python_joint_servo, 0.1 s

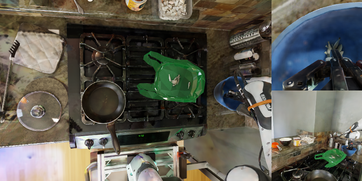R joints -40 30 -12 -103 8 131 -32, 408 -503 42, -2 1 -100, 42 91 0, 3. Camera 452 209 770, -1 -21 -98, 0 -98 21
arm.servo_j([-0.702, 0.522, -0.205, -1.798, 0.142, 2.290, -0.558])
arm.gripper.move(0.003)

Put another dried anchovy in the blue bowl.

arm.servo_j([-0.710, 0.521, -0.198, -1.808, 0.152, 2.318, -0.581])
arm.gripper.move(0.002)
